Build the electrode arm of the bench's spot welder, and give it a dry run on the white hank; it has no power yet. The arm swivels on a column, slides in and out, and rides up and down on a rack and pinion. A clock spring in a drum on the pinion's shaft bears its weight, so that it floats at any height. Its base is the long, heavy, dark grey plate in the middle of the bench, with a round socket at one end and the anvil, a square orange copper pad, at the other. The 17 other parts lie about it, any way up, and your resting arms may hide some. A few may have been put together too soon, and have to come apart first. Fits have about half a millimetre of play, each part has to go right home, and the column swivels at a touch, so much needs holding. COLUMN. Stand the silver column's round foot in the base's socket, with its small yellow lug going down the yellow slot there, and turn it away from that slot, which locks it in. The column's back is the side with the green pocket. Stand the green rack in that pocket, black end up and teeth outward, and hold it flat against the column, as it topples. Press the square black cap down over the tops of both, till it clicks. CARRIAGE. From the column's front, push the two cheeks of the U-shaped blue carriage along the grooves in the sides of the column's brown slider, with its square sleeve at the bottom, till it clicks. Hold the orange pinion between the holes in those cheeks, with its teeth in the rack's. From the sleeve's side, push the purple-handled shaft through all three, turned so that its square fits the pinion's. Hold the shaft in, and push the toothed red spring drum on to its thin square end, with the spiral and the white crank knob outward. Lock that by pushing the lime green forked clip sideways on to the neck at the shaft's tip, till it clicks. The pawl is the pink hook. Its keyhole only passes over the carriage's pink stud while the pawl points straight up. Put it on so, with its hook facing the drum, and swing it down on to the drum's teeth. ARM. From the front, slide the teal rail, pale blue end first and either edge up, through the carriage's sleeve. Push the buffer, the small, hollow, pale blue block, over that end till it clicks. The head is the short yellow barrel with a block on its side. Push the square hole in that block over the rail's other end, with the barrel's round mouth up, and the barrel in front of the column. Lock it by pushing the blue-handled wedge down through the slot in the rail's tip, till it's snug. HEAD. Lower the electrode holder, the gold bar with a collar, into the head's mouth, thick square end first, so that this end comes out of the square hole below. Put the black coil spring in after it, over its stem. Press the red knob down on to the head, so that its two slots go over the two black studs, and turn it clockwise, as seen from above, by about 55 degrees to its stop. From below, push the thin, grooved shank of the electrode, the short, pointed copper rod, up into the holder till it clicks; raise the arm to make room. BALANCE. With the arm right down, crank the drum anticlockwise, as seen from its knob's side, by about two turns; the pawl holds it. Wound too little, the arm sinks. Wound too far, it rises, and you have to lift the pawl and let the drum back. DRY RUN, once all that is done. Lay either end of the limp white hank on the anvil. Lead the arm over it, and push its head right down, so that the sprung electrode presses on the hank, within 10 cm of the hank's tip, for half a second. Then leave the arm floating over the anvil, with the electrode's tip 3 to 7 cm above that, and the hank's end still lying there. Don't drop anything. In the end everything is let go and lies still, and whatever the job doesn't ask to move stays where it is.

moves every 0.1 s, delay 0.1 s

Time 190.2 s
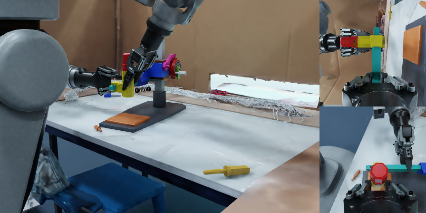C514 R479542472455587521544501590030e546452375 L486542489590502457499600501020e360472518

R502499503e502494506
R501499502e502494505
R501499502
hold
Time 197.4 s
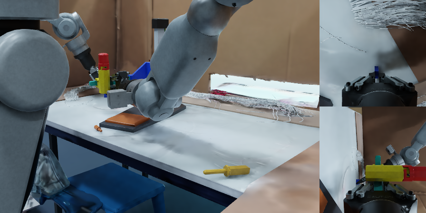C514 R461543504453499588500400499020e531480384 L456571561548587513477498597009e352449524

R495499512500509501490
R496499508500505501490
R498499504
R498499502
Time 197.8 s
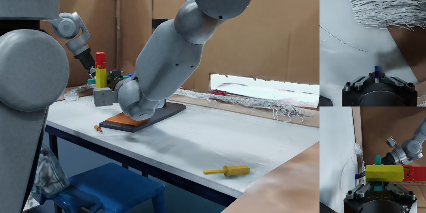C514 R459543509463499593500400499020e528484384 L456571561548587513477498597009e352449524

R499499500
R499499500
L500496500
L501491500
L502482495497493497492
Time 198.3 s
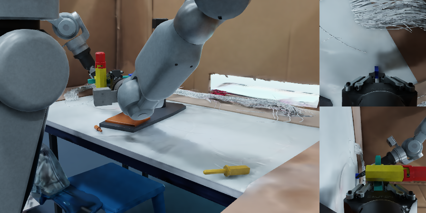C514 R459543509463499593500400499020e527485384 L455569561547587513477498597009e350448524

L503477490494487495492
L500477479487475491492
L501476470482465487492
L499477464478462486492
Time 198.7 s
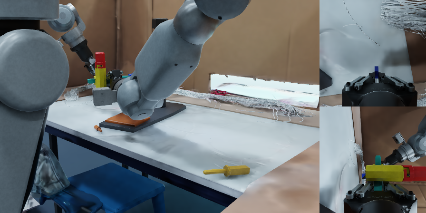C514 R459543509463499593500400499020e527485384 L455561557552584516449515585009e344445521

L502476462476461484492
L501477463475461483492
L499478462473462483492
L499478463472463483492e480492485
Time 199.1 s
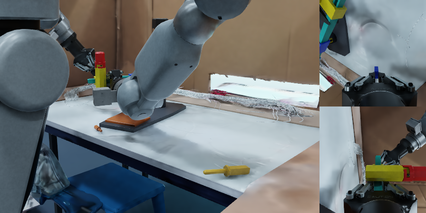C514 R459543509463499593500400499020e527485384 L455551544561577521421554529009e333441515

L500477463471464482492e482492486
L502475463470465480492
L500476463470466480492
L499478462468468480492
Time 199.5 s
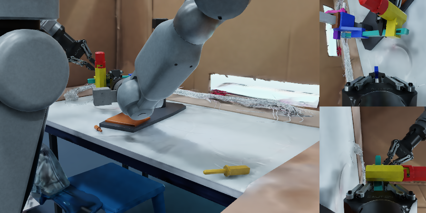C514 R459543509463499593500400499020e527485384 L454542531569568525444572459009e327437510

L499478462467468479492
L499478463466470479492
L499479460465472479492
L498481465466474479492
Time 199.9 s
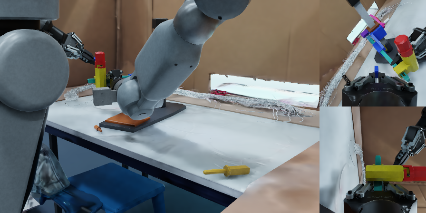C514 R459543509463499593500400499020e527485384 L453533518577557529497548412009e324434508

L499483465467476479492
L498494475477483486492
L500503480484490491492
L501507491492496496492
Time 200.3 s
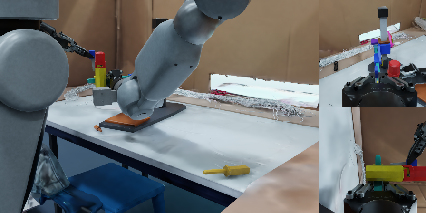C514 R459542509463499593500400499020e527485384 L452528506581548532535504406009e324435507

L500509497
L500506499
L500502497
L501500497
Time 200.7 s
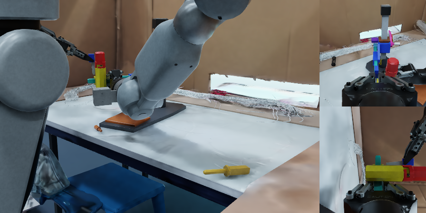C514 R459542509463499593500400499020e527485384 L452531506581549532535502406009e324437508

L501500498
L501500498
L501500498
L501500498
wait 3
L499501500
L498502500
L498504501
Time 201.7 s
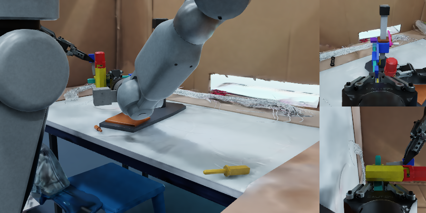C514 R459542509463499593500400499020e527485384 L452531505582549531535502406009e324437508

L499505501
L499505500
L499505500
L499504501
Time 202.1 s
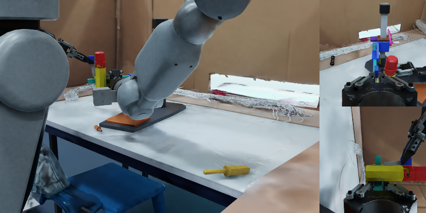C514 R459542509463499593500400499020e527485384 L452532505582549531535502406009e325438508

L499503501
L499503501
L499502501
hold
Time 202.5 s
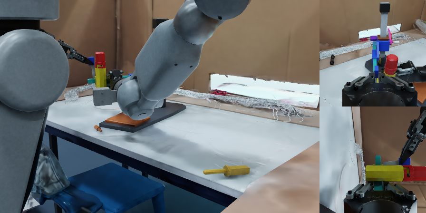C514 R459543509463499593500400499020e527485384 L452533505582549531535502406009e325439508

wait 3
L499502501
L500503501500499501492
L500504500
L501503499
L500503500
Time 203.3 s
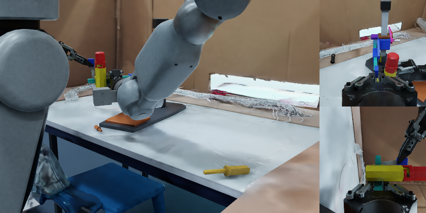C514 R459543509463499593500400499020e527485384 L452535505581549532535502406009e325440508

L500502500
hold
hold
hold
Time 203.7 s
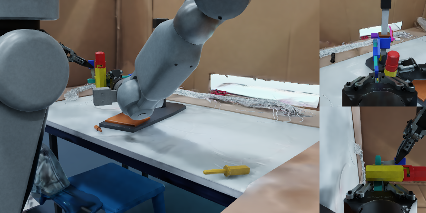C514 R459542509463499593500400499020e527485384 L452535505581549532535502407009e325441508

hold
L500503500
L500506500
L500510500
L500511500
L500511500
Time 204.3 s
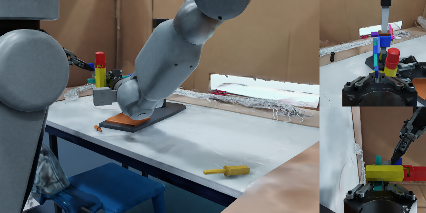C514 R459543509463499593500400499020e527485384 L452539505581549532536502407009e326443508

L500509500
L500508500
L500506500
L500505500
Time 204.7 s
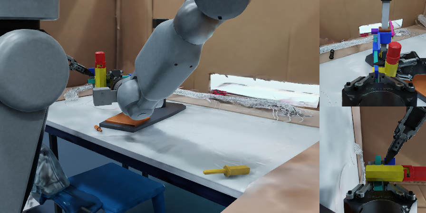C514 R459543509463499593500400499020e527485384 L452542505581549532536502407009e327445508

L500505500
L500504500
L499503500
L499501500
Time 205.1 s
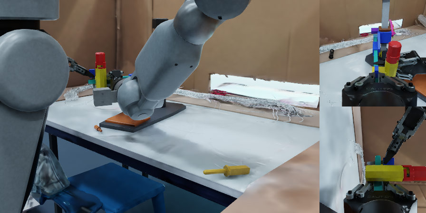C514 R459543509463499593500400500020e527485384 L452542505581549532536502407009e327446508

L499498499
L499499499
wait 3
L500500500499500501514
L500500500499500501508
